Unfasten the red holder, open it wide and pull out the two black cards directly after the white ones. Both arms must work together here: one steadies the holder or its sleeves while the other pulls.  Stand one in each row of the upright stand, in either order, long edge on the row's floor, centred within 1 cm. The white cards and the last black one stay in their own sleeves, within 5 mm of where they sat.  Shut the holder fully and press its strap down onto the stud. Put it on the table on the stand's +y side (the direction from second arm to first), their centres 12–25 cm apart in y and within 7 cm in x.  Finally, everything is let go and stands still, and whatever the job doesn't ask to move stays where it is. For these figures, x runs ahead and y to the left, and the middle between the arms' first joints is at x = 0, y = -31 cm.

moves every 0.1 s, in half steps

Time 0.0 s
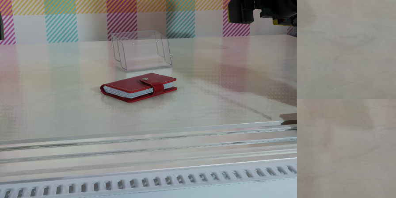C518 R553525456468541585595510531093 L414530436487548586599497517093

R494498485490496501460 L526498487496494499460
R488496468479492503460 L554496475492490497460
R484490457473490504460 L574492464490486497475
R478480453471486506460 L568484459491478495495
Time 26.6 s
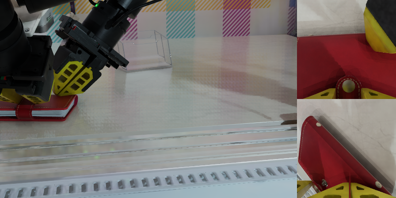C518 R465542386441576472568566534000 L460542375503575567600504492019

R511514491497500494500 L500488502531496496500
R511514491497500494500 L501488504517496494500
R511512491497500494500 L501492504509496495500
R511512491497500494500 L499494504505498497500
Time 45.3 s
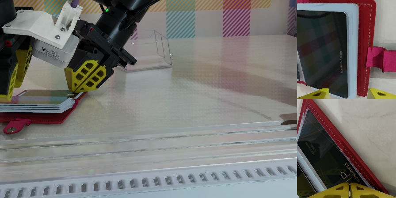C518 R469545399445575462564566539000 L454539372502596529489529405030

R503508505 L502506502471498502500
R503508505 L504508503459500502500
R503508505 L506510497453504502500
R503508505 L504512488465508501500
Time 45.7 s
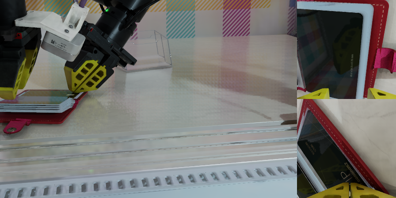C518 R469545399445575462564566539000 L454539375499599512493512401030

R503508505 L502512484478508499500
R503508505 L499510482488508498500
R503508505 L498508486492506499500
R503508505 L497510492494504501500
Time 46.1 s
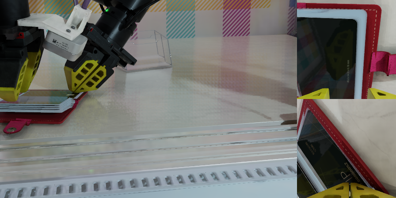C518 R469545399445575462564566539000 L455540374500600507490507401030

R503508505 L497510495494502501500
R503508505 L496508499
R503508505 L497506504
R503508505 L501502504
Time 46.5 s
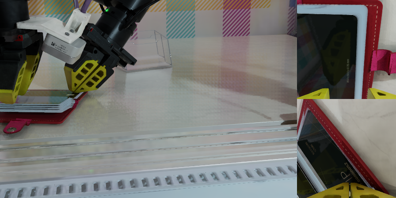C518 R469545399445575462564566539000 L454541375499600505490505401030

R503508505 L502502500
R503508505
R503508505 L502504498
R503508505 L502504498
R503508505
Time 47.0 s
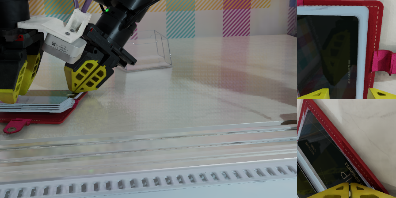C518 R469545399445575462564566539000 L454541375499600505489504401030

R503508505
R503508505
R503508505
R503508505
R503510505
R505508505
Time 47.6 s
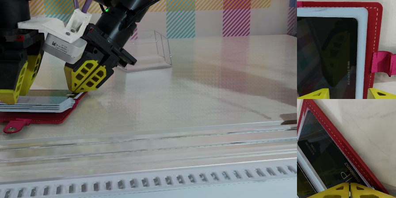C518 R469545399445575462564566539000 L455541375500600504489504401030

R503508505
R503508505
R503508505
R503508505
R505508505 L498502500
R503508505 L498502502
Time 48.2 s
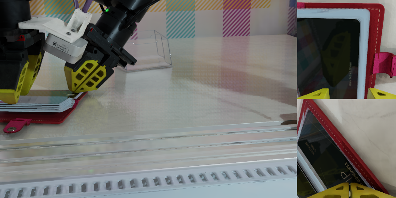C518 R469545399445575462564566539000 L455541375500600505489505401030

R503508505 L497502504
R503508505 L499502504
R503508505 L501500508
R505508505 L502500512
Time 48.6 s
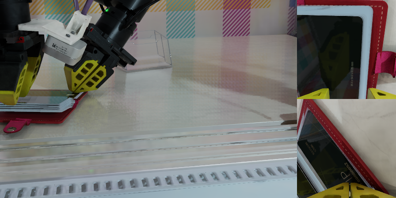C518 R469545399445575462564566539000 L454542375499600504489504401030

R503508505 L504500517
R503510505 L507498521
R505508505 L509494519
R503508505 L507494519
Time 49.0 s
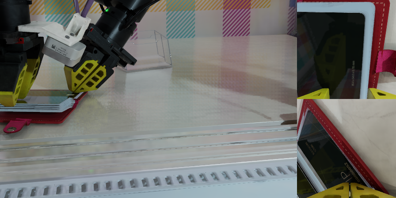C518 R469545399445575462564566539000 L454542376499600501489501401030

R503508505 L506494517
R503510505 L508494517
R505510505 L508494517506502499500
R505508505 L508494517506500499500
R503508505 L506496517506500499500
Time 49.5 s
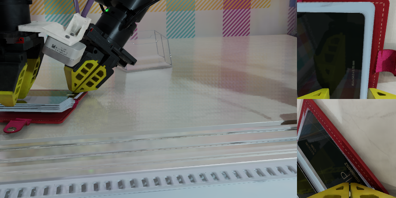C518 R469545399445575462564566539000 L454542376498600501489501401030

R503510505 L506496517506500499500
R505508505 L506496515506500499500
R503508505 L508496515506500499500
R503508505 L508496515506500499500
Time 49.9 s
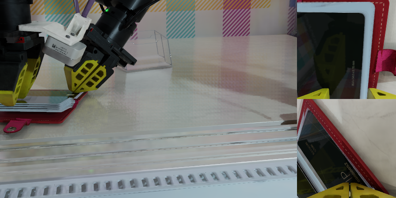C518 R469545399445575462564566539000 L454542376498600500489500401030

R503508505 L508496515506500497500
R503508505 L506496513506500497500
R505510505 L506496513508500497500
R505510505 L506496513506500497500
R503508505 L506496513506500497500
R503508505 L506496513506500497500
R503508505 L506496513506500497500
R503508505 L506496513506500497500
R505510505 L506496513506500497500
R505510505 L506496503506500497500
R505508505 L505496495506500497500
R503508505 L505496495506500497500
R503508505 L502494488506498497494
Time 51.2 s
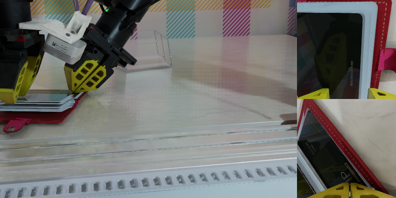C518 R469545399445575462564566539000 L454541376498600502489502401030

R505508505 L501498480504498499494
R503508505 L500500472502498498488
R503508505 L498500469503496496488
R505508505 L497500465503496496488
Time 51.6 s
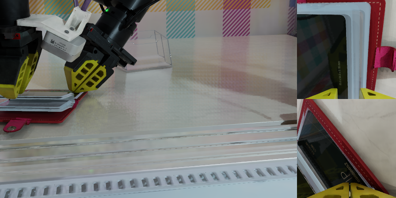C518 R469545399445575462564566539000 L454540375498600506487506401015

R503508505 L499502467503496496493
R503508505 L496506469
R503508505 L494512471494494499500
R505508505 L490514468492494501500
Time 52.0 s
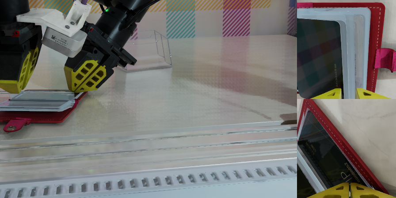C518 R469545399445575463564566539000 L455538375500599511488511401011

R503508505 L490514468492496501500
R503508505 L490514468492496501500
R503508505 L488512470490496503500
R503508505 L486510474489498505500
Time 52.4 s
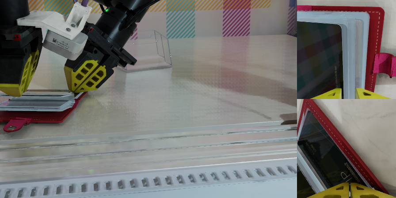C518 R469545399445575463564566539000 L455539375501599512489512401011

R503508505 L485508476489500505500
R503508505 L485506476489500505500
R505508505 L489504480491500505500
R503508505 L488502482491500505500
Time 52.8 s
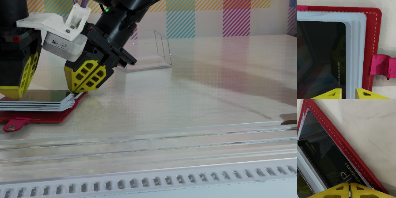C518 R469545399445575463564566539000 L455540374502599511490511401011

R503508505 L488502484491502505500
R503508505 L488502486493502505500
R503508505 L491502491495502503500
R505508505 L495502495
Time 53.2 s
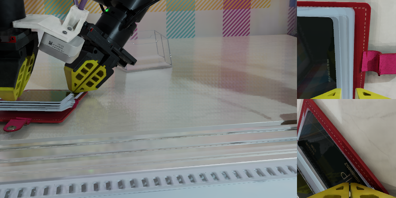C518 R469545399445575463564566539000 L454540372500600508490508401011

R505508505 L496500497
R503508505
R503508505
R505508505
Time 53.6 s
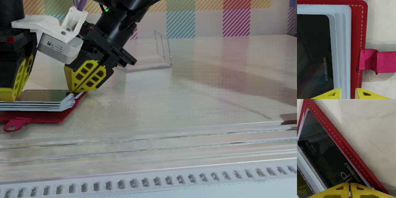C518 R469545399445575463564566539000 L454540372500600508490508401011

R503508505
R505508505 L501502510506500499500
R505508505 L504504517512500500500
R503508505 L505506521514500498500
R503508505 L508504527516500498500
R505508505 L510504528517500496500
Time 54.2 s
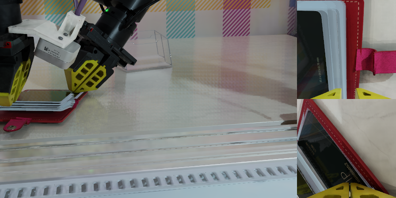C518 R469545399445575463564566539000 L453542371500600508489508401011

R505508505 L510506528516500498500
R503508505 L510504528514500498500
R503508505 L510504532514500498500
R503508505 L507504533514500500500
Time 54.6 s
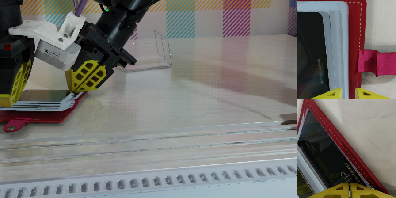C518 R469545399445575463563566539000 L453542372500600509489509401011

R505508505 L509504538516500498500
R505508505 L509504536514500500500
R505510505 L508504531512500500500
R505510505 L506504527512498500500
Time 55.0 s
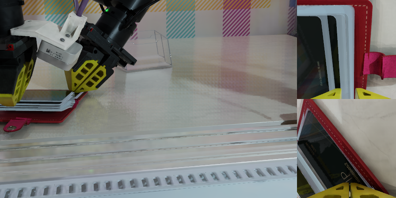C518 R469545399445575463563566539000 L454542373501599511488511401011

R505508505 L506504527512498500500
R503508505 L504504527510498501500
R503508505 L505504525510498501500
R505508505 L505502523510498501500
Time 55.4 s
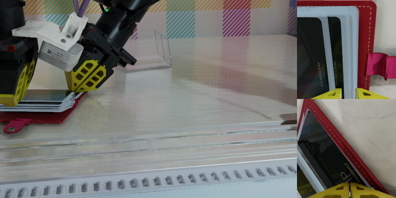C518 R469545399445575463563566539000 L454542373501599512488512401010

R505508505 L505502521510498499500
R505510505 L503500521510498499500
R505510505 L503500521510498499500
R505508505 L503500521508498499500
R505508505 L503500521508498499500
R505510505 L503500519508498499500
R505508505 L503500519508498499500
R505508505 L503500519508498499500
R505508505 L503500519508498499500
R505510505 L503500521508498499500
R505510505 L503500510508498499500
R505508505 L502498502508498499500
R505510505 L500498498508498499500
R505510505 L500492502514498500505
R505508505 L499484504518496499505
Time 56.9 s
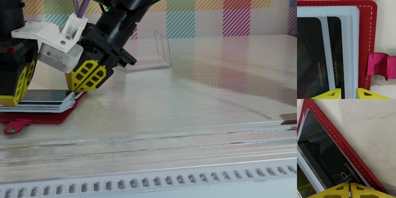C518 R469545399445575463563566539000 L454542373500599515487515402013

R505508505 L500484512529496498500
R505508505 L501482518537494495500
R505508505 L502486514533494495500
R505510505 L502486514525494495500
